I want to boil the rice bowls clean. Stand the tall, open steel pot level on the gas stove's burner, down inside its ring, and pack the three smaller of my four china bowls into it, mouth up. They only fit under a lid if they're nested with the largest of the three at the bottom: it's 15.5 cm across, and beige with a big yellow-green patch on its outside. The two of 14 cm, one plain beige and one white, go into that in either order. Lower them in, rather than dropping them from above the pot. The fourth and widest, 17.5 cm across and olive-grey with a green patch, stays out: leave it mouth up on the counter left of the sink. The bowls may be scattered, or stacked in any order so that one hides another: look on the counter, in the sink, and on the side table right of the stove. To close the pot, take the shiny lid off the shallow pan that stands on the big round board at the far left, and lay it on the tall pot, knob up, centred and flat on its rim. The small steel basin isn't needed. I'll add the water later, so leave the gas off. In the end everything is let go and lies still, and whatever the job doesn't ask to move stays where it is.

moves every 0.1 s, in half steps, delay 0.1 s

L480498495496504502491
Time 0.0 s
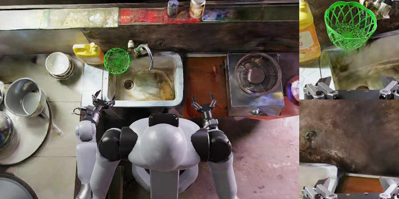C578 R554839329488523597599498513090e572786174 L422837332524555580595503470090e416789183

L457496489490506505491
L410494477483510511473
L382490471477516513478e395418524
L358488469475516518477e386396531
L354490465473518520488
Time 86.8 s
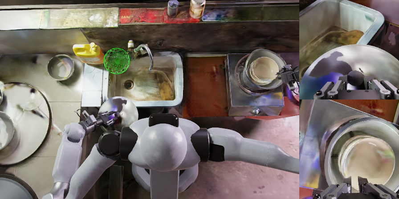C578 R644806339493596527472472592013e630714233 L439845300560570539553501415030e391754190

L671506512500534496490
L669506510500536496490
L669504508500534498490
L667506506500534498490e430568741
L662508498500536498490e510668664
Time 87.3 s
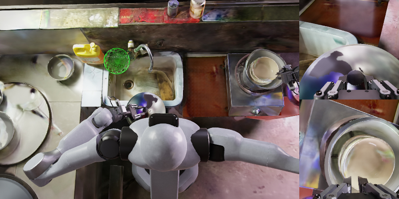C578 R644806339493596527472472592013e630714233 L479847305569569521529500404030e368767227

L675512509500536500490e574740634
L707510517502540498490e580704722
L738502518502546496490e584606856
L747510513504554502490e615538916
L751524507507560510490e660504929
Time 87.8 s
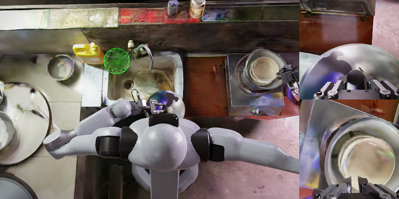C578 R644806339493596527472472592013e630714233 L508848308575565510516497401030e375793258

L751542505509564515490e703482910
L741556505511566521490e737464866
L705574508513552523490e732458782
L657578516515532519490e695466674
L589578513509512509490
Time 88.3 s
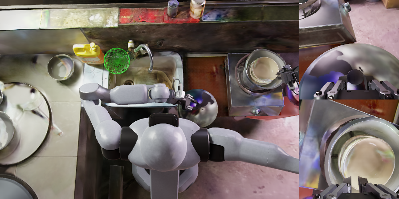C578 R644806339493596527472472592013e630714233 L556853309573566486482499402030e408798315

L550580503
L526572496
L510558493e523496511
L502538496e513484517
L502522496
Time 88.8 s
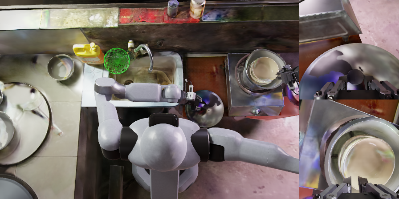C578 R644806339493596527472472592013e630714233 L565870311571569485480500402030e424799322

L504506496
L504500494
L504496494
L504496494
L504496494
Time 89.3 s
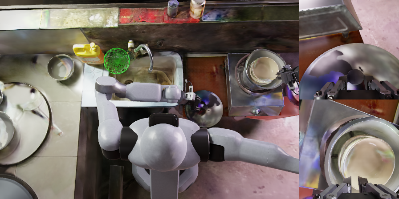C578 R644806339493596527472472592013e630714233 L565872311571569485480500402030e425798323

L504498496
hold
hold
hold
hold
R480496493498492500513 L500500500500500500526
